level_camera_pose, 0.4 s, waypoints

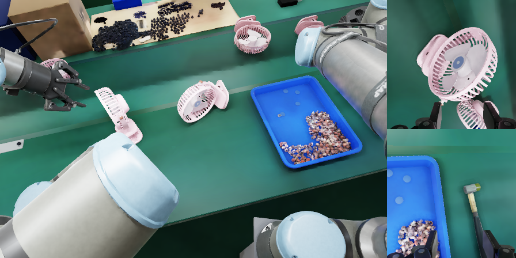R 455 558 542, 27 92 27, 95 -30 10, 56. L -359 523 454, 45 86 26, 15 -36 92, 50. Camera 776, -5 85 53, 100 6 0
R614639385527592527595470510056 L410631364545586526515464592050

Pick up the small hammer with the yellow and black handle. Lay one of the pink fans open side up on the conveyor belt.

R628661393531593518591465522041 L406637363571568519467508594041
